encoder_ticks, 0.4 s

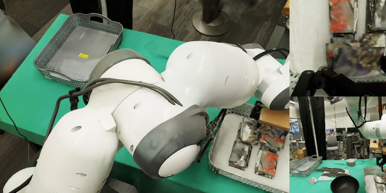R joints -20 29 -5 -100 -2 129 -36, 601 -289 113, -3 -9 -100, -22 97 -8, 75. Camera 10 -227 961, 45 32 -83, 58 -82 0
1825,2381,1986,911,2026,3520,1637,75

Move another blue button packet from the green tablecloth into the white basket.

1790,2475,2005,976,2062,3561,1586,58
